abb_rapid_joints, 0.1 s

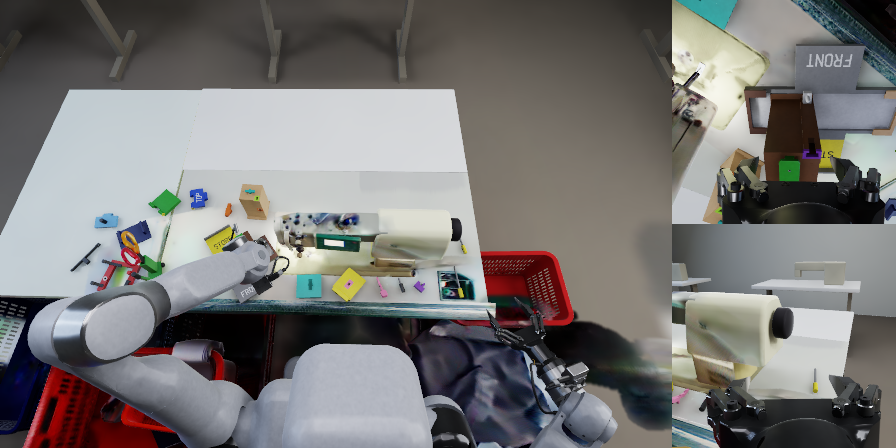R joints -107 68 100 117 37 -24 -66, 294 -447 188, 89 36 -29, 37 -93 -1, 88. L joints 84 69 -42 -125 -18 11 36, 453 283 159, 42 28 -86, -58 81 -2, 80. Camera 59 -20 1171, 43 3 -90, 2 -100 -2
T_ROB_R: MoveAbsJ [-107.2,68.3,99.8,117.4,37.4,-23.9,-66.4], vmax, fine, tool0;
T_ROB_R: g_MoveTo 87.8;
T_ROB_L: MoveAbsJ [84.0,68.8,-41.7,-125.0,-17.5,11.0,36.0], vmax, fine, tool0;
T_ROB_L: g_MoveTo 79.7;

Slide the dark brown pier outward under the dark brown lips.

T_ROB_L: MoveAbsJ [83.6,68.7,-41.7,-125.1,-17.6,10.9,36.1], vmax, fine, tool0;
T_ROB_L: g_MoveTo 80.0;
